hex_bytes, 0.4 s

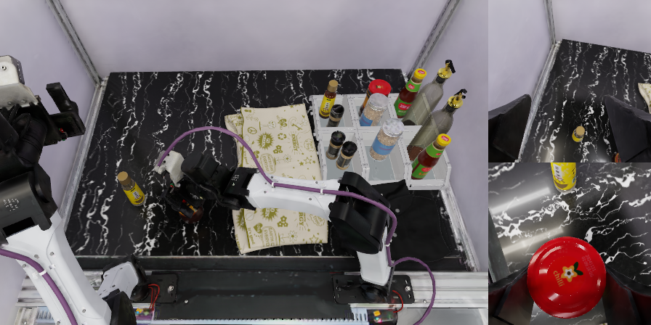R -183 822 388, -76 59 28, 35 1 94, 66. L -372 491 409, -21 20 96, 98 -1 21, 86. Camera 953, -2 86 51, 100 2 0

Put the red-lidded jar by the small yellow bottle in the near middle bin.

7CF84876D8097CE808B4D800800800800800800000
